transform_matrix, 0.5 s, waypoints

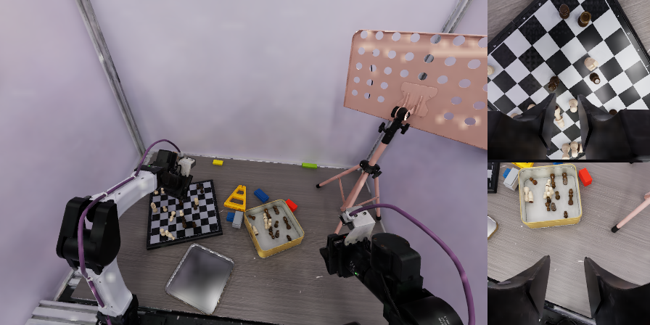R 183 -239 266, 80 29 -52, 34 -94 0, 45. L 427 255 97, 51 -18 -84, -32 -95 0, 29. Camera -89 -22 828, 71 5 -71, 9 -100 3
right matrix: 0.491 0.343 0.801 0.183 0.178 -0.939 0.294 -0.239 0.853 -0.002 -0.522 0.266; gripper: 0.045
left matrix: 0.796 -0.319 0.515 0.427 -0.265 -0.948 -0.177 0.255 0.544 0.004 -0.839 0.097; gripper: 0.029

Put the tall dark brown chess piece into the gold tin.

right matrix: 0.492 0.343 0.800 0.183 0.178 -0.939 0.293 -0.239 0.852 -0.001 -0.523 0.266
left matrix: 0.792 -0.327 0.516 0.420 -0.267 -0.945 -0.190 0.267 0.549 0.012 -0.836 0.104
